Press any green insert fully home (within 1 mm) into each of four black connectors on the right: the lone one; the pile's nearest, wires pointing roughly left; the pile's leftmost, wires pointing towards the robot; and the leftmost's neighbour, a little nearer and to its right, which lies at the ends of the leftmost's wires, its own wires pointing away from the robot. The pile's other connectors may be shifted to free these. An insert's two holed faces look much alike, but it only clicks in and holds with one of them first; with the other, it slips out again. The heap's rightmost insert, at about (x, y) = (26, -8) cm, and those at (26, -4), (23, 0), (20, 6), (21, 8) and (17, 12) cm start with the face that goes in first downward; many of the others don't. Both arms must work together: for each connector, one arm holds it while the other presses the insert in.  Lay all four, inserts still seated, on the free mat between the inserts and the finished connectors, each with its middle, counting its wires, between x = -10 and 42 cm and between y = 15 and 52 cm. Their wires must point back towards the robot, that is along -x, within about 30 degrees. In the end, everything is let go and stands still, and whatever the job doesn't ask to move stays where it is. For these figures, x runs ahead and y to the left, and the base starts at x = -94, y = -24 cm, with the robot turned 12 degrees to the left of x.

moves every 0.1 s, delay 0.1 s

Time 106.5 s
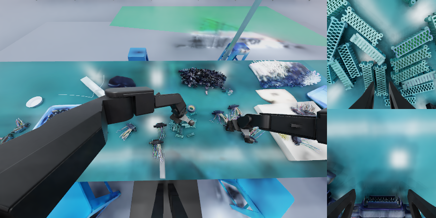C559 R618655298500600500400500504074e634538266 L527652313513599494432505426019e458565304

R502477514500501499514
R501484520499501499518
R502490524498502498512
R501498520499502499507
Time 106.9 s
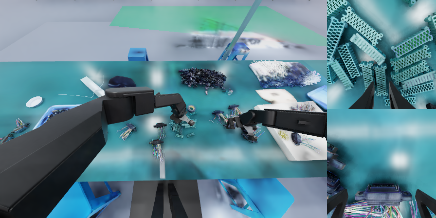C559 R619648300501600495400501506096e635535266 L527652313513599494432505426019e458565304

R496504517
R494504510
R494501508
R495500507
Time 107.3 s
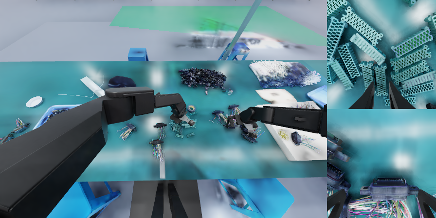C559 R620649303502600494400503508099e634535268 L527652313513599494432505426019e458565304

R494500507
R494500507
R494500507
R495500506
R496499505
R499498503
